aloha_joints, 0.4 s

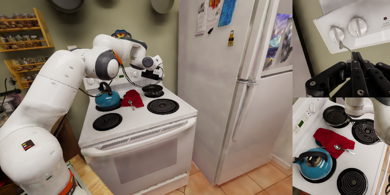R joints 5 42 16 -67 92 168 -91, 904 224 247, 82 51 -28, -44 86 28, 3. Camera 39 -435 462, 67 60 -43, 64 -77 -9
[0.083, 0.733, 0.275, -1.172, 1.604, 2.938, -1.581, 0.03]

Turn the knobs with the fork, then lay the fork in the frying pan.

[0.102, 0.768, 0.227, -1.114, 1.506, 2.904, -1.243, 0.00]
